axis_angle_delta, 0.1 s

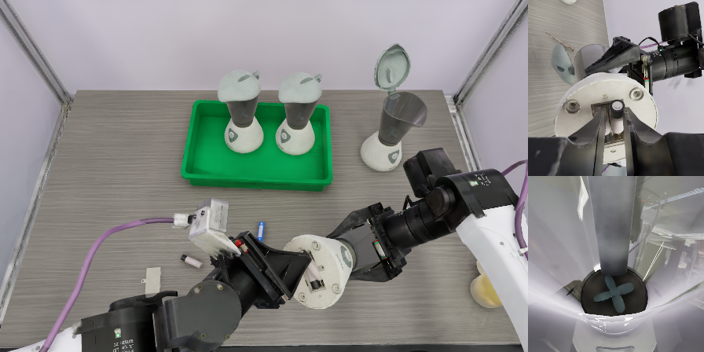R 191 -123 251, -9 71 -70, -89 -38 -26, 62. L 164 -43 333, 76 -60 -26, -15 -54 83, 13. Camera -3 7 850, 50 -1 -86, -1 -100 1

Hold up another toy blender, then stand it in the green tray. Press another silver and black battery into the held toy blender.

right position: 0.0 -0.1 -0.2; rotation: -0.95 0.23 -0.21 0.4; gripper: 2.2
left position: -2.1 -1.3 -1.5; rotation: -0.36 0.59 -0.72 4.6; gripper: 0.0
